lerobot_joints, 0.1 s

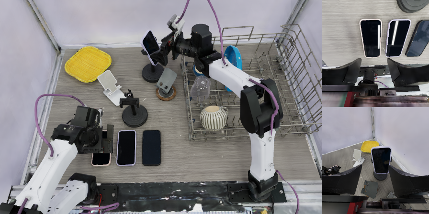R joints 25 120 97 14 -37 -5, 509 38 244, 47 87 -12, 88 -48 -1, 86. L joints -12 52 38 -57 -3 -11, 153 274 86, 33 -2 -95, -1 -100 2, 86. Camera -161 16 945, 50 2 -87, -1 -100 -3
{"right_j1.pos": 24.6, "right_j2.pos": 120.2, "right_j3.pos": 97.1, "right_j4.pos": 14.0, "right_j5.pos": -36.5, "right_j6.pos": -5.3, "right_grip.pos": 99, "left_j1.pos": -11.8, "left_j2.pos": 52.0, "left_j3.pos": 37.7, "left_j4.pos": -56.7, "left_j5.pos": -2.8, "left_j6.pos": -10.7, "left_grip.pos": 99}

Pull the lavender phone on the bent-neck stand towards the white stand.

{"right_j1.pos": 25.7, "right_j2.pos": 124.8, "right_j3.pos": 101.7, "right_j4.pos": 23.1, "right_j5.pos": -32.4, "right_j6.pos": -5.9, "right_grip.pos": 100, "left_j1.pos": -20.7, "left_j2.pos": 44.2, "left_j3.pos": 39.2, "left_j4.pos": -57.3, "left_j5.pos": -7.8, "left_j6.pos": -17.5, "left_grip.pos": 100}
